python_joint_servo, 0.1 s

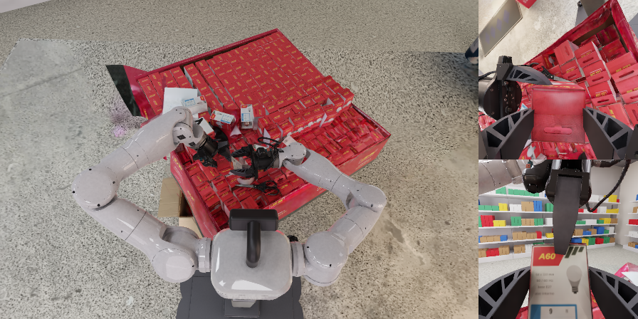R joints -21 -43 4 -94 75 -10 51, 371 70 191, -18 98 1, 98 18 0, 58. L joints 130 38 -138 -106 -30 -43 -57, 366 101 211, -5 -51 -86, -15 85 -50, 57. Camera -170 42 1169, 50 0 -87, 3 -100 2
right.servo_j([-0.358, -0.746, 0.068, -1.649, 1.312, -0.177, 0.886])
right.gripper.move(0.058)
left.servo_j([2.263, 0.666, -2.403, -1.842, -0.529, -0.759, -0.994])
left.gripper.move(0.057)

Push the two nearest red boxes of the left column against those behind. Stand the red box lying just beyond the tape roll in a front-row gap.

right.gripper.move(0.055)
left.servo_j([2.263, 0.667, -2.403, -1.842, -0.531, -0.759, -0.994])
left.gripper.move(0.054)
